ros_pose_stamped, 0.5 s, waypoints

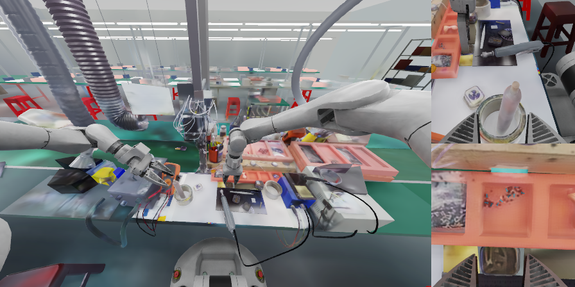R 487 -67 31, 6 0 -100, -2 -100 -1, 53. L 416 253 156, -12 -72 -68, -99 13 3, 54. Base. Camera 52 25 655, 80 -1 -61, 0 -100 1
right_pose: {position: {x: 0.4868, y: -0.0675, z: 0.0313}, orientation: {x: -0.999, y: 0.011, z: -0.031, w: 0.002}}
right_gripper: {position: 0.0525}
left_pose: {position: {x: 0.4158, y: 0.2532, z: 0.1559}, orientation: {x: 0.611, y: -0.683, z: 0.252, w: 0.310}}
left_gripper: {position: 0.0539}
base: {forward: 0.0000, left: 0.0000, turn_left: 0.000}

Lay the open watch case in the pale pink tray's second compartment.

right_pose: {position: {x: 0.4883, y: -0.0673, z: 0.0231}, orientation: {x: -0.999, y: 0.011, z: -0.031, w: 0.002}}
right_gripper: {position: 0.0536}
left_pose: {position: {x: 0.4157, y: 0.2533, z: 0.1558}, orientation: {x: 0.611, y: -0.683, z: 0.252, w: 0.311}}
left_gripper: {position: 0.0552}
